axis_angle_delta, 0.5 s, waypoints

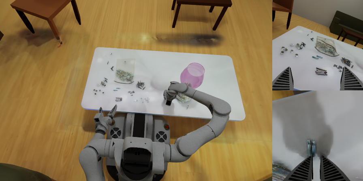R 515 -234 17, 24 -4 -97, 21 98 1, 18. L 350 244 133, 92 -4 -39, 10 -94 33, 119. Camera -126 8 1333, 47 3 -88, 7 -100 1

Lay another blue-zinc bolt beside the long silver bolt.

right position: -1.1 -0.1 0.0; rotation: -0.88 -0.09 -0.46 0.5; gripper: 2.0
left gripper: 11.9
